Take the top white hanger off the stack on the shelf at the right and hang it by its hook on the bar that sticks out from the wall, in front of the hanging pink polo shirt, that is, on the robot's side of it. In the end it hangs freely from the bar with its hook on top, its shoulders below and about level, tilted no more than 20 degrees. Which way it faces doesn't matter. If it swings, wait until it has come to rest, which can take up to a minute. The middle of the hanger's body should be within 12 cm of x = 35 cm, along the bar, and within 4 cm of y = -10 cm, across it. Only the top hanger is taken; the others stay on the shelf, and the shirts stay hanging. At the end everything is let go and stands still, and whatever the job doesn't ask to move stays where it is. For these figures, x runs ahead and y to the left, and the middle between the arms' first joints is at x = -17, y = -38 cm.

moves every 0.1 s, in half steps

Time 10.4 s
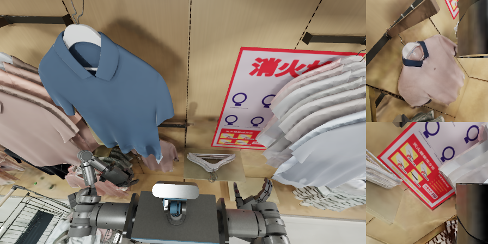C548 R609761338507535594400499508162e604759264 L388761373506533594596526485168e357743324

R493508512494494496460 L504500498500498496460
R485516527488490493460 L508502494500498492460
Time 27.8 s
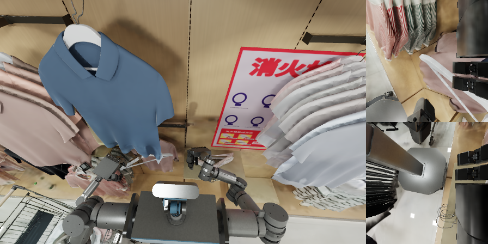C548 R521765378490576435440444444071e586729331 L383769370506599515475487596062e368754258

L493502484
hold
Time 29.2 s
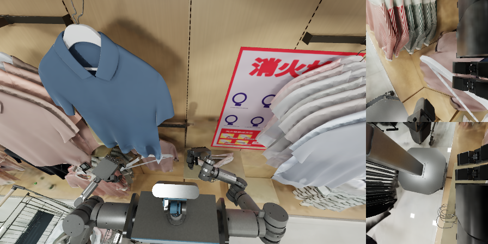C548 R521765378490576435440444444071e586729331 L382769368507599515476487596062e369754257

hold
hold
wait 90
done
